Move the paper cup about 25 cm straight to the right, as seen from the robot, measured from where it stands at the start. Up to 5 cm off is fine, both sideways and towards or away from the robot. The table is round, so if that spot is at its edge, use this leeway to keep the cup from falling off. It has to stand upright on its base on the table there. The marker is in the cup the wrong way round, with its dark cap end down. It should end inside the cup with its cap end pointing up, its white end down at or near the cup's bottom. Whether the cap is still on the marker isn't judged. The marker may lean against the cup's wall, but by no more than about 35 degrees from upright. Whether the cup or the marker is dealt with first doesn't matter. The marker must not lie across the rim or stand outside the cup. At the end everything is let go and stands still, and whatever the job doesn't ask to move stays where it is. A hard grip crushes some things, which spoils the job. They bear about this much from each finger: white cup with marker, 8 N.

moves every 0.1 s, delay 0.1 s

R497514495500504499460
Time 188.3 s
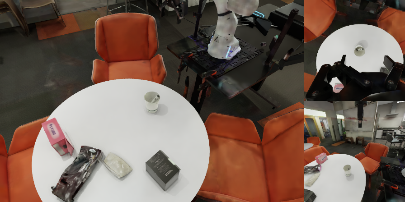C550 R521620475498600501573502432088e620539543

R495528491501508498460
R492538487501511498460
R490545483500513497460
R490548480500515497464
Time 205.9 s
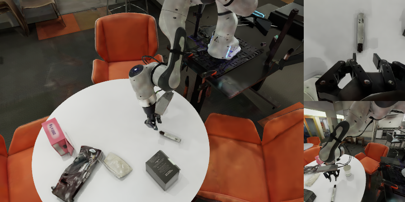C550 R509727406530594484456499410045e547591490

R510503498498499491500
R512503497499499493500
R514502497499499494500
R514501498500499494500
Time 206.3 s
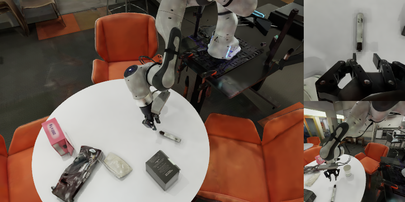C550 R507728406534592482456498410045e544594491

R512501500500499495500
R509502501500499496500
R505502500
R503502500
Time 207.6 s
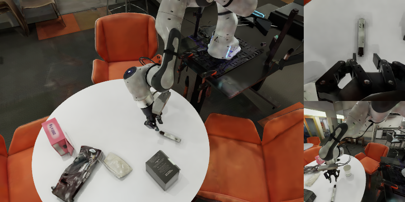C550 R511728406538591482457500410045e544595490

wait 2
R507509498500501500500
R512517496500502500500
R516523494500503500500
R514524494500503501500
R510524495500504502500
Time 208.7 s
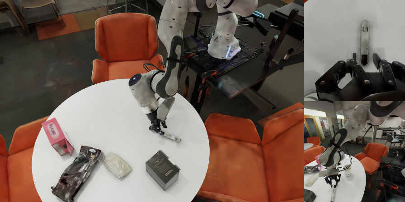C550 R517736404540590483457502410045e545599488

R499512496499504502500
R499512495499503502500
R498512495499503502500
R498511495499503502500
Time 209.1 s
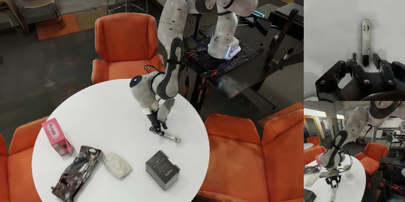C550 R517739404539590482456501410045e545600487

R497510495499503502500
R496508495499502502500
R496506495
R496505495
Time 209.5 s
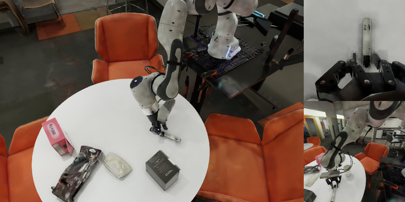C550 R518740405539590482456501410045e545601487

R497505495
R497505495
R498505496
R499503497
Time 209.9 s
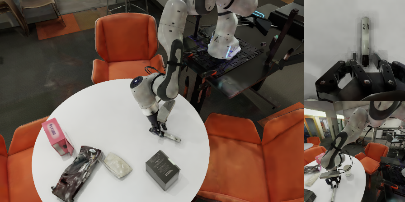C550 R517741404538590481455500411045e545602487

R499502498
hold
hold
hold
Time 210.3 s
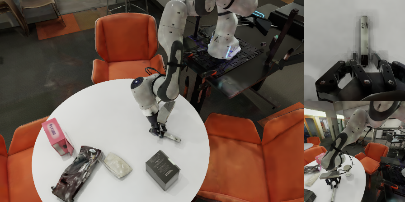C550 R517742403537591481454500411045e545603487

hold
hold
hold
R501499500501500499460
R501499500500500499460
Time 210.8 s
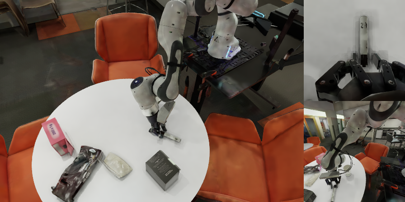C550 R516742403537591480454500411042e545603487

R501499500500500500460
R501499501500500500468
R501499501500500500477
R501499501500500500483
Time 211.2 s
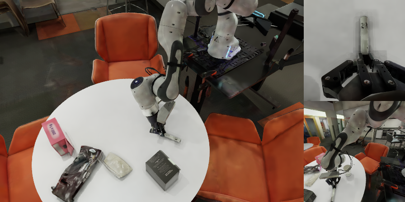C550 R516742403537591480454500411017e545602487

R501499501500500500483
R501500501500500500483
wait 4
R500481504501500501490
R499463506503501503490
R496443512506503509490
R494429519509504514490
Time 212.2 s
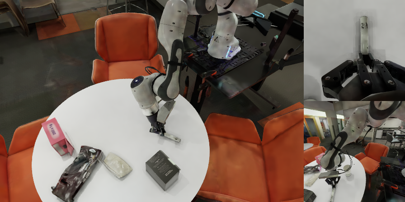C550 R516739403536591481453500412017e546599487

R493423528512505519490
R493423535514506523490
R492429542516507524490
R492434546516508524490
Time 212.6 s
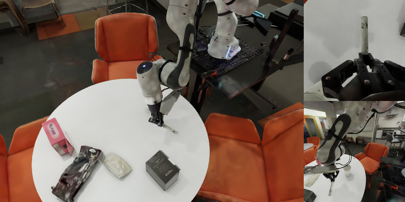C550 R512719406519597489449501414017e555581487

R490440549515508523490
R488444550515508523490
R487447550514508522490
R487449548514508522490
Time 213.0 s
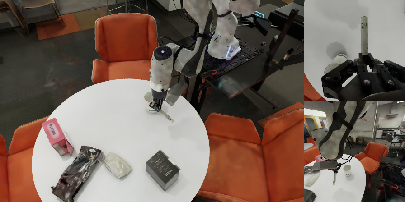C550 R508703418496600506442502418017e570565486

R488456549514508521490
R488463550515508520490
R493474538512506513490
R492481538512506512490
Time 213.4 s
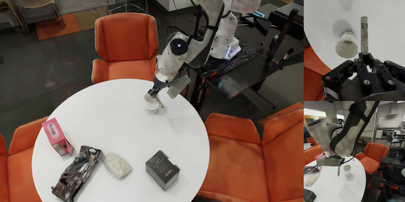C550 R503693431475595521436500423017e580558488

R490485538512506512490
R489488535511505512490
R491488532510505511490
R492489527509504509490
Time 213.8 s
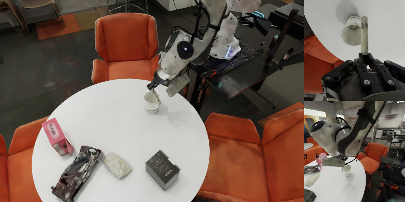C550 R500691441465588532432500426017e583557487

R493489523509504508490
R493490520508503507490
R494491516507503506490
R495492512505502504490
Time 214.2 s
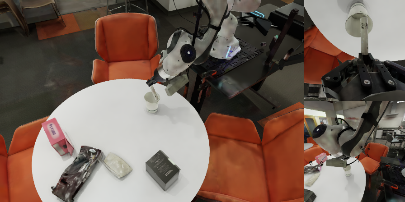C550 R498690448459582540430500429017e585557487

R495493511505502504490
R494493511505501504490
R494493512505501504490
R495493511505502504490
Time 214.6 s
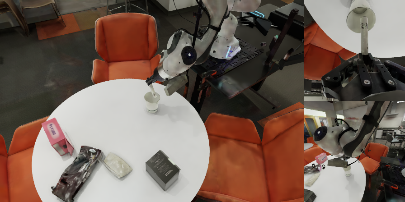C550 R497689451457580543429500430017e585557486

R496493508504501503490
R497493505503501502490
R498493503503500502490
R498493503
